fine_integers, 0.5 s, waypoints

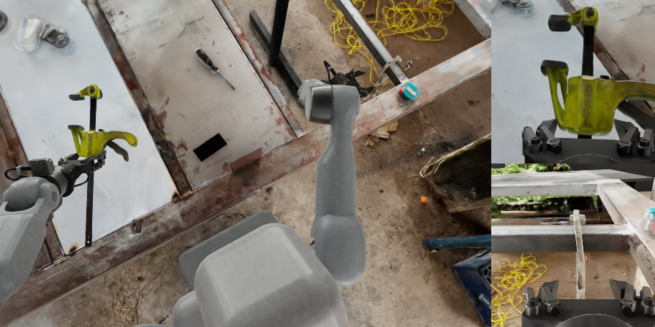R 451 -770 -38, -1 -91 -42, -100 1 0, 69. L 582 218 154, 56 -34 -75, -43 -90 8, 79. Camera 87 -35 1103, 25 -14 -96, -48 -88 0
45126,-76990,-3765,15126,-15255,9669,6936,58247,21772,15430,26865,-5657,9724,7890

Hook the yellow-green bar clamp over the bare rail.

45113,-77011,-3757,15136,-15260,9672,6958,50903,14588,23781,20961,-7924,9087,3989
